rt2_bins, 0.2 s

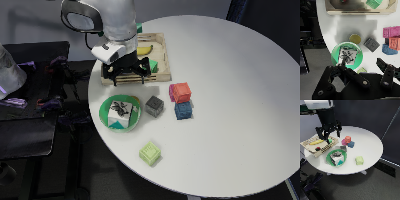R 487 -151 187, 4 1 -100, 100 -3 4, 88. Camera 503 -663 783, 6 59 -80, 100 -10 1

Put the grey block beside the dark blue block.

0 141 128 112 128 131 100 0
